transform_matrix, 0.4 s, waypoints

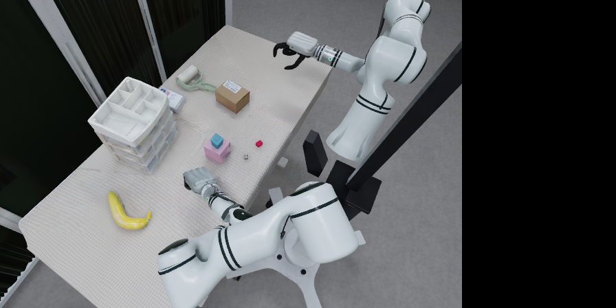R 351 -395 187, 45 51 -73, 85 0 53, 55, tips -19 87 126, -34 132 144, -33 83 87, -45 85 69, -60 80 59. L 322 147 37, 0 -1 -100, 85 -52 1, 29, tips -11 94 119, 6 120 146, 14 81 85, 30 86 76, 47 83 69. Camera 31 413 915, 29 -42 -86, -83 -56 0
right matrix: -0.276 0.847 0.453 0.351 0.858 0.005 0.514 -0.395 0.433 0.531 -0.728 0.187; gripper: 0.055; thumb: -0.019 0.087 0.126; index: -0.034 0.132 0.144; middle: -0.033 0.083 0.087; ring: -0.045 0.085 0.069; little: -0.060 0.080 0.059
left matrix: 0.519 0.855 -0.002 0.322 0.854 -0.519 -0.014 0.147 -0.013 0.006 -1.000 0.037; gripper: 0.029; thumb: -0.011 0.094 0.119; index: 0.006 0.120 0.146; middle: 0.014 0.081 0.085; ring: 0.030 0.086 0.076; little: 0.047 0.083 0.069

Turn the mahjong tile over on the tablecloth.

right matrix: -0.276 0.848 0.453 0.351 0.858 0.005 0.514 -0.395 0.433 0.531 -0.729 0.187; gripper: 0.061; thumb: -0.019 0.088 0.125
left matrix: 0.745 0.668 0.001 0.323 0.668 -0.745 -0.003 0.150 -0.001 0.003 -1.000 0.045; gripper: 0.018
